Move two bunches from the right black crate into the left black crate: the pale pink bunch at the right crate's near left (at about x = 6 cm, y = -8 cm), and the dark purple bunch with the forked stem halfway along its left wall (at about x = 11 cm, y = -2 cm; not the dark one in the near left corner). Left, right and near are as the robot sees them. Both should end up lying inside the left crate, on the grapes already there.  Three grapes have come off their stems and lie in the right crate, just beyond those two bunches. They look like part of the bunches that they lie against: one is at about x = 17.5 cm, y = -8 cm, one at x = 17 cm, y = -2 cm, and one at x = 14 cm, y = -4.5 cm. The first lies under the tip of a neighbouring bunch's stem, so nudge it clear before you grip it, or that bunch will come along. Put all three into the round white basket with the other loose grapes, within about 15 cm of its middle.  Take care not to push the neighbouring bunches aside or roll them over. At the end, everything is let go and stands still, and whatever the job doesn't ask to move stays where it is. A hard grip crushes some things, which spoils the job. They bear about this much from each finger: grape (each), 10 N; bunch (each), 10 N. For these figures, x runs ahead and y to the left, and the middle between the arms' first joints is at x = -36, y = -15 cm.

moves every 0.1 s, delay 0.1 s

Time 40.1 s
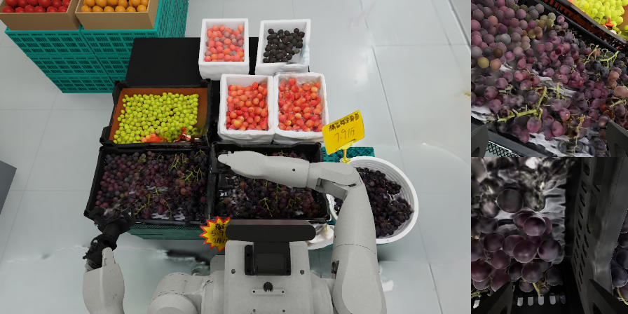C566 R487798367493598520400492503054e594735328 L388771314501560580587461528089e419755168

R503522499499499500495
R498512503500500501495e497516492
R498506504501500500495e497516492
R498504500500500500495
R499505496499500499495
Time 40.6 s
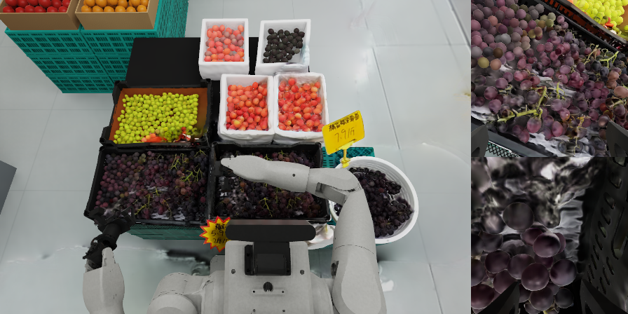C566 R488806368493598520400493502044e595741325 L388771314501560580587461528089e419755168

R500502498
hold
hold
hold
R500508501
R500518503
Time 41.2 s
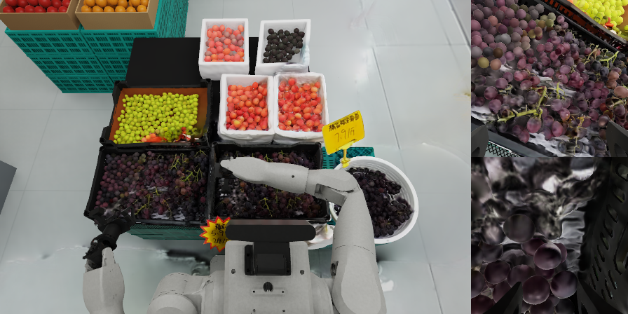C566 R488808366494598520400494502040e594743324 L388771314501560580587461528089e419755168

R499522504
R499525501e494517490
R498520500e495517490
R498517499
R498510499
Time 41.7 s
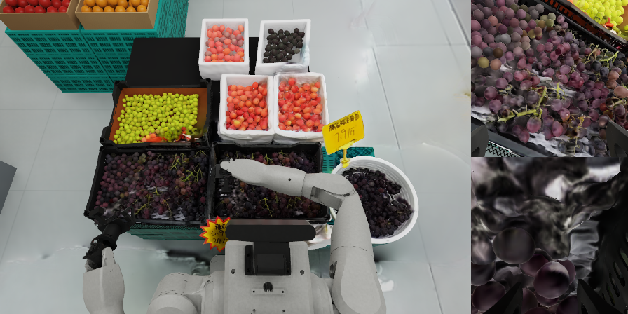C566 R489818368495598519400494503040e592748321 L388771314501560580587461528089e419755168

R499504501
R498501501500500501495
R499500501500500501495
R499499501500500500495
R499499501500499500495
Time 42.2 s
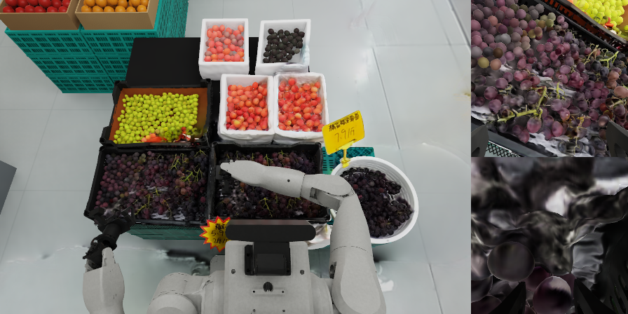C566 R489820368495598519400494503035e592749321 L388771314501560580587461528089e419755168

R499499501500499500495
R498499500500500501495
R498500500500500501495
R498500500500500501495
R499499500500500501495
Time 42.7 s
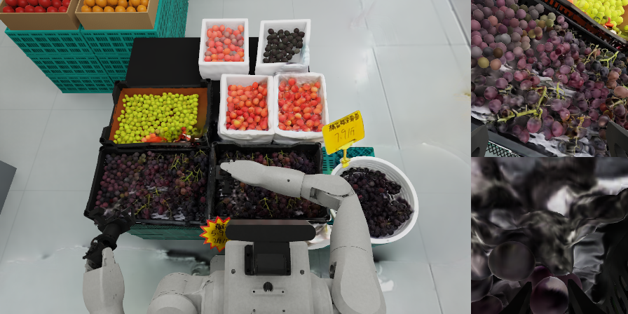C566 R489820368495598519400495502025e592749321 L388771314501560580587461528089e419755168

R499499500500500500495
hold
hold
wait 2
R500500500500500500495
R500500500500500500495
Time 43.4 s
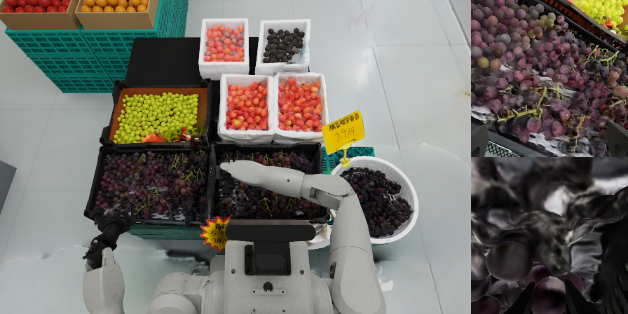C566 R488820368495598519400494502021e592749321 L388771314501560580587461528089e419755168

R500500500500500500495
R500500500500500500509
hold
R500499499
R500498499
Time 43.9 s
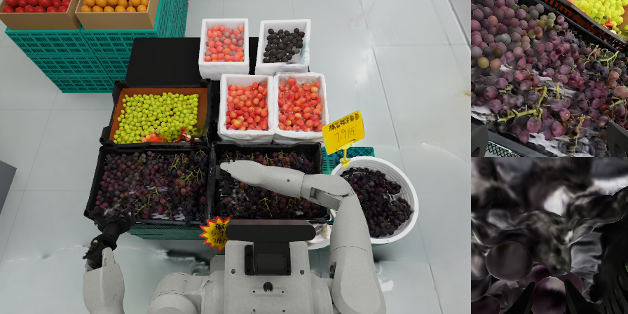C566 R488820368495598519400494502021e592749321 L388771314501560580587461528089e419755168

R501496498e502505496
R501493496e503505496
R501488493
R502486491
R504479493
R505474494
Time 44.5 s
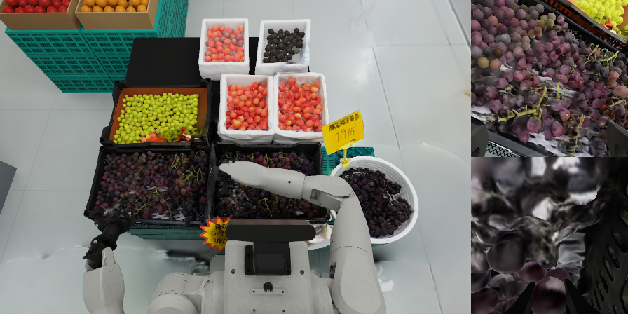C566 R486815365493598519400493501021e592750320 L388771314501560580587461528089e419755168

R508473497
R508474497
R507482497
R506488498
R505495499
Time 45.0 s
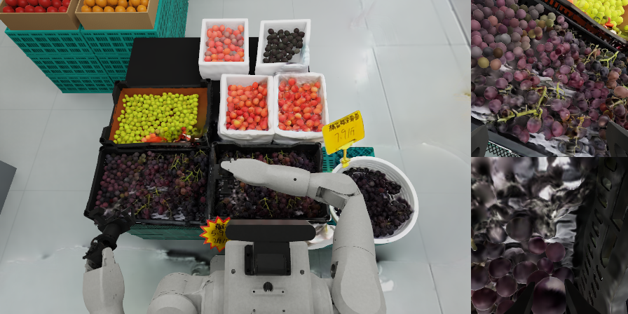C566 R488803363493598519400493501021e596746322 L388771314501560580587461528089e419755168

R504499500
R503501499
R503500500
R503500500
R503501499
R503500500
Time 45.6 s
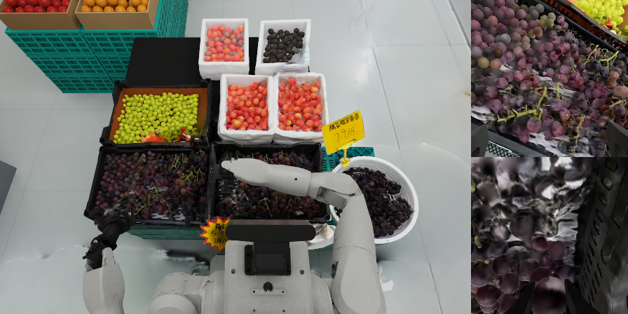C566 R488802363493598519400493501021e596746322 L388771314501560580587461528089e419755168

hold
hold
hold
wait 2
R504497499
R507494498
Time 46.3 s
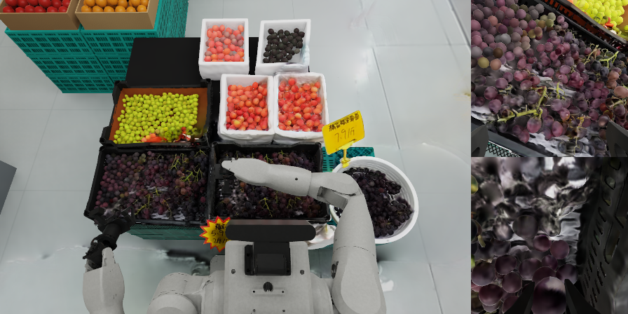C566 R489802363494598519400493502021e597745322 L388771314501560580587461528089e419755168

R517490497
R524487498499502500500
R537485498499503500500
R546485498499503499500e543482495
R559487496498503499500e553479490
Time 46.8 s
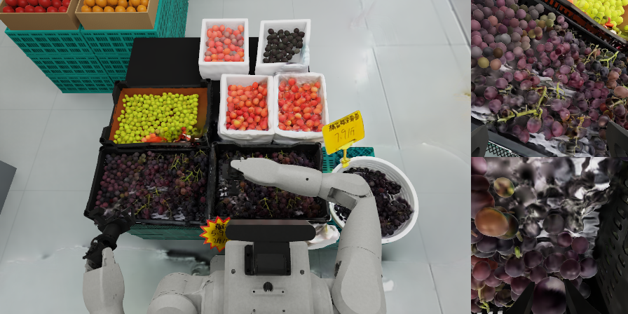C566 R499796360494598517400493503021e607743320 L388771314501560580587461528089e419755168

R567486499498503499500
R575491499498503499500
R582496497498503499500e566481467
R587499495497504499500e568480460
R593499494496504499500e569478453
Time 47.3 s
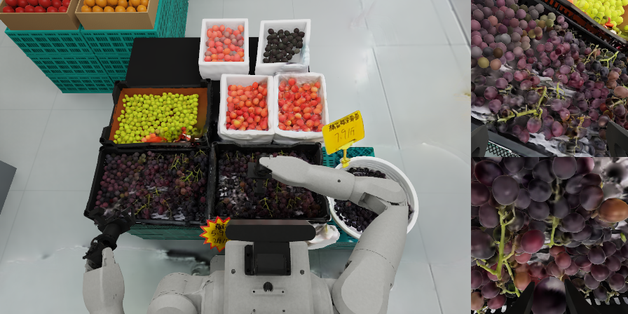C566 R528792358496599515400495507021e631734311 L388771314501560580587461528089e419755168

R599499493496504499500e570476446
R600499494496505499500e567475443
R581500494497504499500e552479452
R582500493497504499500e549478450
R561500494498503499500e535484462
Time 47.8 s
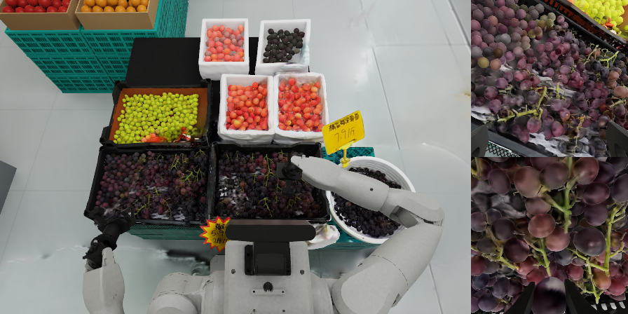C566 R558791356498599511401497512021e652727295 L388771314501560580587461528089e419755168

R563500494498503499500e533483460
R542501495
R546502495498502500500
R532502497
R547500497498503500500
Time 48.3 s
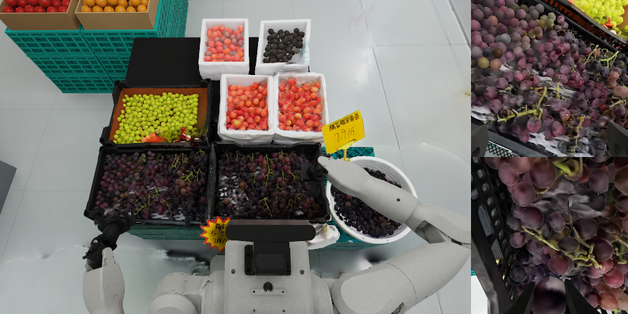C566 R582791353498600508401497515021e665720279 L388771314501560580587461528089e419755168

R564502495497503499500
R578505493497504499500
R584510490498505497500
R578513487498504498500
R575517484497503499500
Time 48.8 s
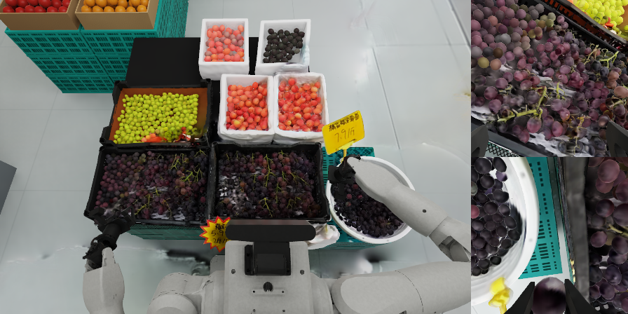C566 R613793350499600504402498519021e674711262 L388771314501560580587461528089e419755168

R575520483498502499500
R571525480498502498500
R567528478497502498500
R558531481498502499500
R551533485
